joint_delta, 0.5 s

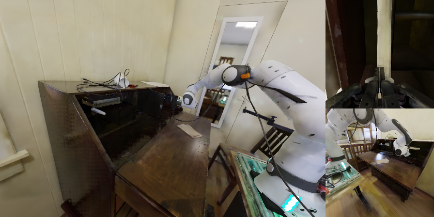R joints -42 55 3 -76 131 128 -57, 761 -487 159, 100 -7 0, -1 -1 -100, 3. Camera 391 488 385, 32 -89 -32, -91 -38 17

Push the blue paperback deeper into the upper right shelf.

R529591498659498564548497
